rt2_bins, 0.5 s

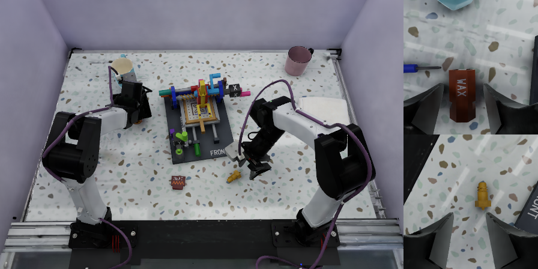R 182 -130 67, -45 51 -73, 83 55 -12, 52. L 434 250 22, 68 16 -71, 24 -97 1, 62. Camera -168 10 949, 48 0 -88, -1 -100 0

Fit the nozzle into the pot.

0 125 129 122 127 131 130 102 128 128 128 128 128 128 70
